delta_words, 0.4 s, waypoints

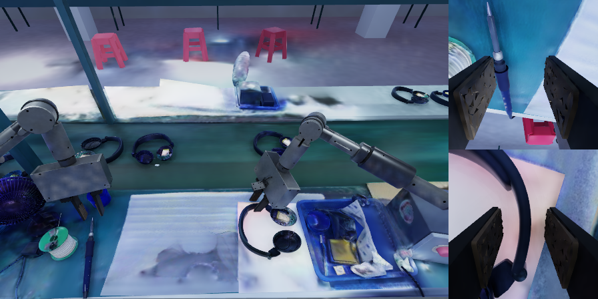R 102 594 388, -36 93 -9, -25 0 97, 32. L -373 536 323, 8 96 -26, 95 0 31, 36. Base. Camera 623, 0 68 74, 100 0 0

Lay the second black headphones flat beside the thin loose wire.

R up 4 near 1 tipaway 0 close 1 L right 0 tipaway 0 open 1 B500500500
